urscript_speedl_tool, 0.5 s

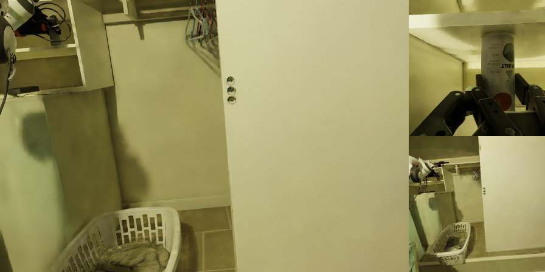R -622 -210 1234, 7 36 93, -100 0 7, 40. Camera 856, -2 24 97, 100 9 0

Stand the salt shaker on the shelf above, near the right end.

speedl(in_tool([0.000, 0.000, 0.000, 0.00, 0.00, 0.00]), a=5)
rq_move(254)
